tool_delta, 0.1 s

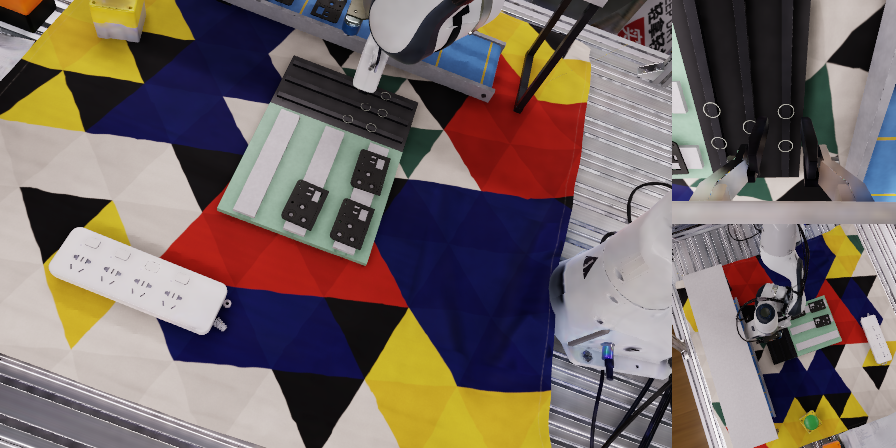R 186 700 649, 0 100 2, 30 -2 95, 28. Camera 743, 16 87 46, 98 -18 0

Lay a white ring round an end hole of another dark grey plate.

R505503515501499500499
